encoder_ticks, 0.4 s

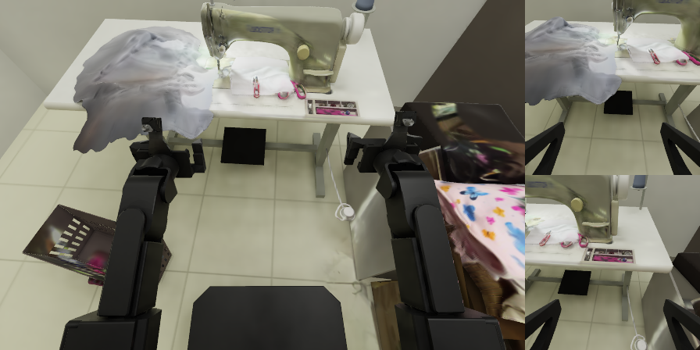R joints 3 6 -1 -106 -5 0 33, 562 -230 158, 94 0 -35, 0 -100 1, 99. L joints -4 -4 1 105 5 -1 -33, 557 218 142, 93 -3 -38, -2 -100 2, 99. Torso joints 38. Base. Camera 220 23 580, 50 0 -87, 0 -100 0
2082,2111,2039,844,1988,2043,2425,99,2004,2000,2055,3239,2109,2040,1674,99,38,0,0,2048

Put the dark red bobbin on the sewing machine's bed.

2082,2111,2039,844,1988,2043,2425,99,2004,2000,2055,3239,2109,2040,1674,99,38,20,3,2052
